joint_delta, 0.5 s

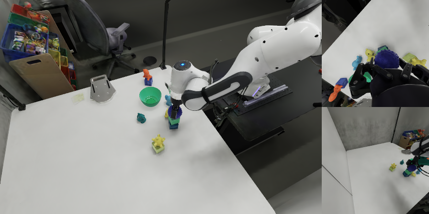R joints 62 46 -58 -133 66 139 -5, 487 -28 143, -1 -1 -100, 65 76 -1, 88. Camera 774 399 894, -24 -54 -81, -91 41 0

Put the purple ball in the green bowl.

R489506506512504497494496
